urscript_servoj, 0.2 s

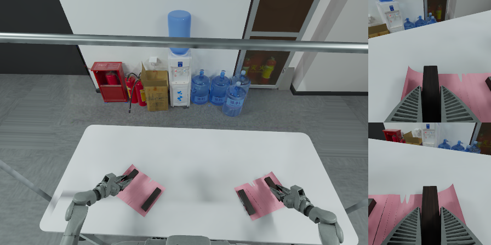R joints -122 -56 45 -92 42 -17 46, 418 -552 73, 73 29 -62, 37 -93 0, 38. L joints 107 43 -36 -118 -27 36 -46, 457 370 78, 66 -42 -62, -54 -84 0, 36. Camera -81 17 1239, 66 0 -75, 2 -100 1
servoj([-2.1252, -0.9698, 0.7926, -1.5971, 0.7290, -0.2962, 0.8111]) # right
rq_move(174) # right
servoj([1.8735, 0.7527, -0.6272, -2.0580, -0.4678, 0.6345, -0.7990]) # left
rq_move(179) # left

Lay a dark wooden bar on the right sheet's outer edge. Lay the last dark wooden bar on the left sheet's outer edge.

servoj([-2.1219, -0.9674, 0.7908, -1.5847, 0.7278, -0.2877, 0.8147]) # right
rq_move(205) # right
servoj([1.8807, 0.7478, -0.6320, -2.0492, -0.4634, 0.6166, -0.8028]) # left
rq_move(205) # left
